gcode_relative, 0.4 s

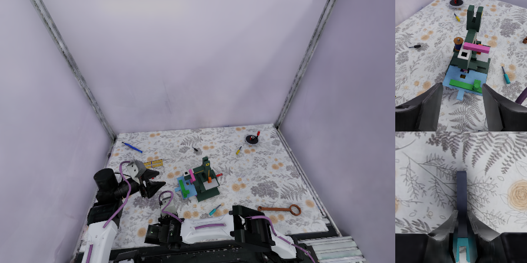R 159 166 21, 67 16 -73, 23 -97 -1, 12. L 262 185 263, 51 -85 -14, -86 -51 1, 51. Camera -95 53 879, 70 -5 -72, -9 -100 -2

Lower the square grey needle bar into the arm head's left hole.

T1 G91 G1 X0.9 Y-2.0 Z-0.1 A0.0 B-0.5 C0.0 S0.0
T2 G91 G1 X0.0 Y0.0 Z0.0 A0.0 B0.0 C0.0 S51.5
